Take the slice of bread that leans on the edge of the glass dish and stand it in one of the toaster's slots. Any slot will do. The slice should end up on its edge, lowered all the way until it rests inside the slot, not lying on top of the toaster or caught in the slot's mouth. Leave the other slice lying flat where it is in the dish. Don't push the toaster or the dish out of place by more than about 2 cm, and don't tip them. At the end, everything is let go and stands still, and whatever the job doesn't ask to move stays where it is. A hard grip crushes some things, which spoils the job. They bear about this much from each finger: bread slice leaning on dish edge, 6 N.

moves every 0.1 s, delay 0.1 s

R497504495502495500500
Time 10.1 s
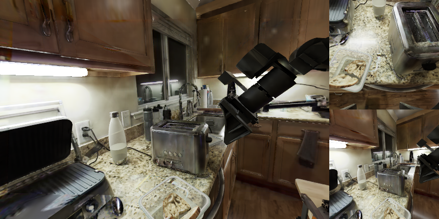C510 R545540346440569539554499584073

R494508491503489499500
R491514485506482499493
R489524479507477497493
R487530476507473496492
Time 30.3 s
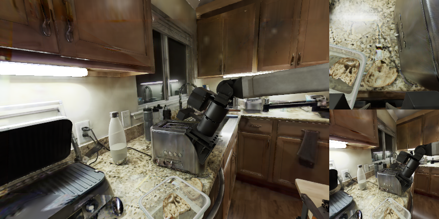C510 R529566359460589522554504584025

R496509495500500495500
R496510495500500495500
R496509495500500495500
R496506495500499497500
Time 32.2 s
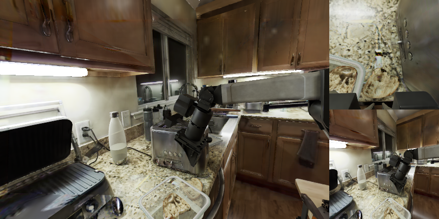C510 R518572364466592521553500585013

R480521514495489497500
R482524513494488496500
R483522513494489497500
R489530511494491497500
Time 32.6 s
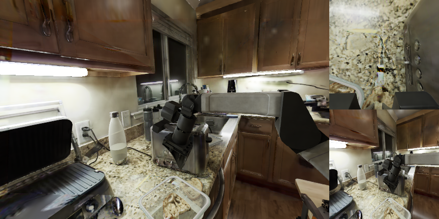C510 R508579369466592517546501589013

R498532506494493496500
R500530506495494497500
R497524508497495499500
R497520508498496501500
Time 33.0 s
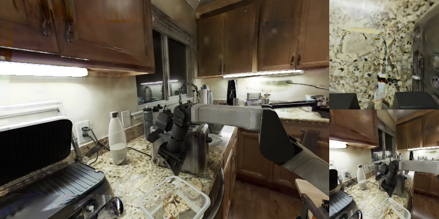C510 R507588370470595512542502591013

R498516507498497502500
R499515507499498503500
R498515508499498503500
R496510509500498504500
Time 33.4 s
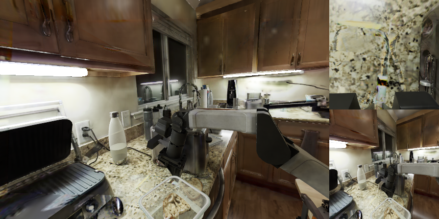C510 R509595369474596508541504591013

R492502511502498507500
R493504511502498507500
R495505509501498506500
R495500508501498506500
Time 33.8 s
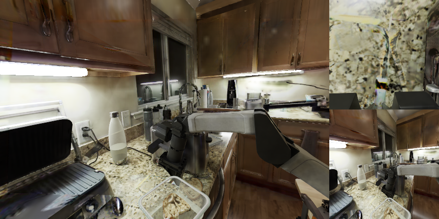C510 R508597370473596509542504591012

R495500508501498505500
R495500508501498505500
R495500508501498505500
R495500508501498505500
R495500508501498505500
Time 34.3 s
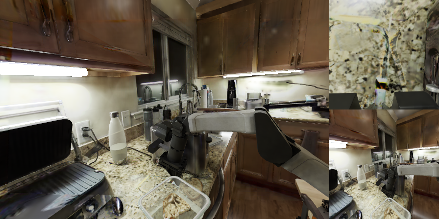C510 R508597370472596509541504591012

R495500508501498505500
R494500507501499504500
R494500507502499503500
R494500507503500503500
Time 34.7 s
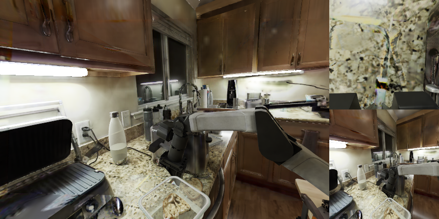C510 R508597370470595507540506591012

R495500507503500502500
R497500505
R497500504
R497500504
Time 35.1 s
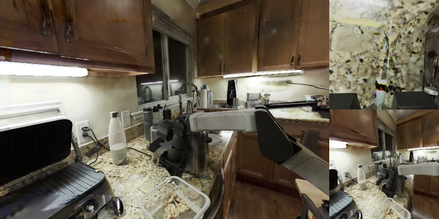C510 R508597370469595507540506592012

R497500504
R497500504
R497500504
R497500504
R505502497
R509503492497500495500
R510503491496500495500
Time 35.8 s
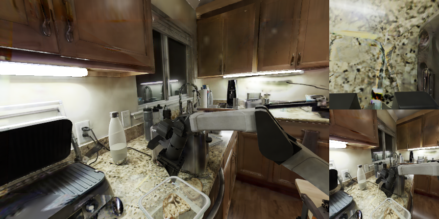C510 R504596374464592512539504592012

R510503491496500495500
R510502491496500495500
R509501491497500496500
R507501493497500497500
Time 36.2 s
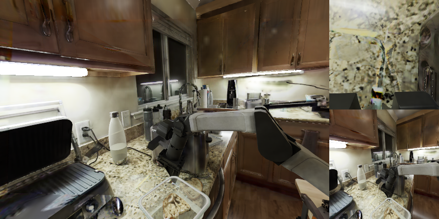C510 R506596373466593510539504592012

R505501494
R503501496
R501500497
R500500498
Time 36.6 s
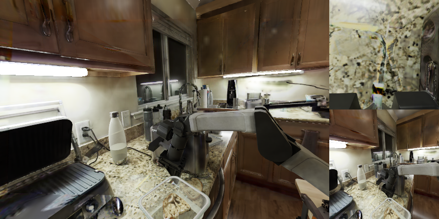C510 R507597372468594509540505592012

R500500498
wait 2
R504500496
R508500494
R513500491
R518500488
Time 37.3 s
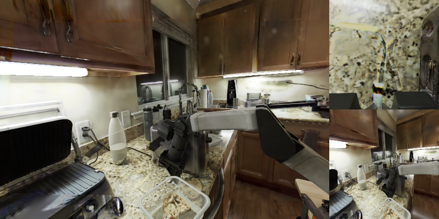C510 R507597372466593510539504592012

R516500489
R515500490
R513500492
R514500490
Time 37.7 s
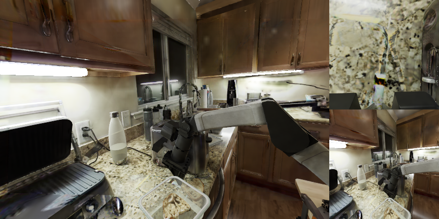C510 R511596370466593511539504592012

R514500490498500497500
R514500491498500497500
R515500490498500497500
R516500490498500497500
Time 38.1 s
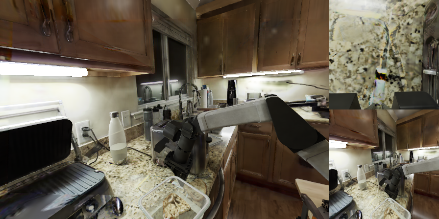C510 R512596368465593511539504592012

R514500491498500497500
R511500493498500497500
R509500494498501497500
R509500494498501497500
